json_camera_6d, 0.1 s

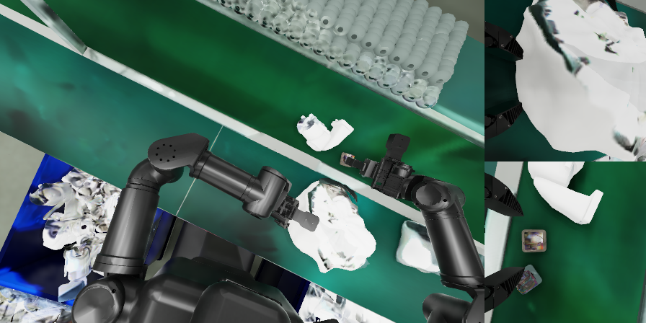R 436 4 846, 1 -21 98, 96 27 5, 76. L 187 205 862, 39 35 85, -48 87 -14, 62. Camera 880, 9 -12 -99
{"right": {"position": [0.436, 0.004, 0.846], "rotation": [0.273, -0.940, -0.202, 0.962, 0.269, 0.048], "gripper": 0.076}, "left": {"position": [0.187, 0.205, 0.862], "rotation": [0.788, 0.355, -0.503, -0.480, 0.866, -0.142], "gripper": 0.062}}

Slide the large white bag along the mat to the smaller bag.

{"right": {"position": [0.436, 0.005, 0.846], "rotation": [0.273, -0.941, -0.202, 0.962, 0.268, 0.049], "gripper": 0.076}, "left": {"position": [0.208, 0.220, 0.860], "rotation": [0.747, 0.316, -0.585, -0.480, 0.865, -0.145], "gripper": 0.060}}
